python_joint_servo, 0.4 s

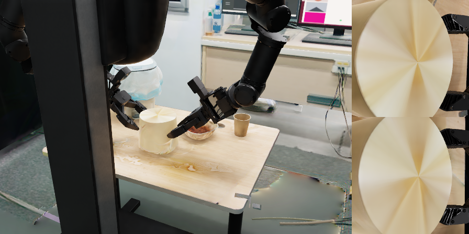R joints -65 -32 147 -75 -49 -36 3, 245 -47 86, -2 79 -61, 100 3 0, 86. L joints 11 29 -22 -85 -13 -9 -56, 242 69 87, 2 -79 -61, -100 -3 1, 85. Camera -789 -568 680, 82 40 -42, 44 -90 0
right.servo_j([-1.139, -0.556, 2.568, -1.304, -0.854, -0.622, 0.060])
right.gripper.move(0.086)
left.servo_j([0.186, 0.507, -0.385, -1.489, -0.221, -0.163, -0.974])
left.gripper.move(0.085)

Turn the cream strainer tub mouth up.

right.servo_j([-1.135, -0.574, 2.529, -1.331, -0.835, -0.611, 0.072])
right.gripper.move(0.080)
left.servo_j([0.192, 0.505, -0.383, -1.513, -0.212, -0.163, -0.978])
left.gripper.move(0.080)
